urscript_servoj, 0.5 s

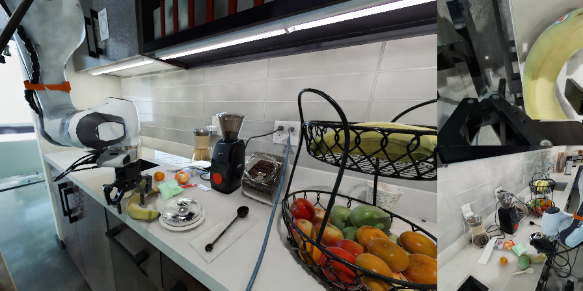R joints 12 5 0 -163 1 169 113, 353 73 31, 1 0 -100, 97 -23 1, 68. Camera 90 -409 356, 84 49 -22, 51 -86 3
servoj([0.2062, 0.0805, -0.0022, -2.8488, 0.0172, 2.9452, 1.9754])
rq_move(58)

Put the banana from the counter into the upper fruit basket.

servoj([0.1987, 0.1368, -0.0068, -2.8180, 0.0071, 2.9627, 1.9478])
